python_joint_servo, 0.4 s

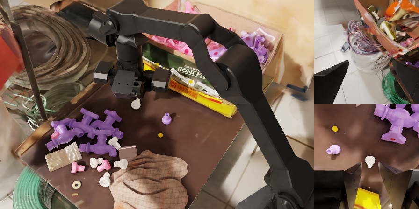R joints 18 134 117 -75 0 -119, 423 -172 56, -4 -1 -100, 68 73 -3, 33. L joints 0 70 75 -44 1 0, 352 308 298, 78 -1 -63, 0 -100 2, 86. Camera -49 43 655, 54 -32 -78, -51 -86 0
right.servo_j([0.312, 2.339, 2.039, -1.314, -0.002, -2.071])
right.gripper.move(0.033)
left.servo_j([0.002, 1.214, 1.301, -0.767, 0.016, -0.008])
left.gripper.move(0.086)

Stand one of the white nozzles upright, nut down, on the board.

right.servo_j([0.306, 2.367, 1.997, -1.247, -0.001, -2.084])
right.gripper.move(0.034)
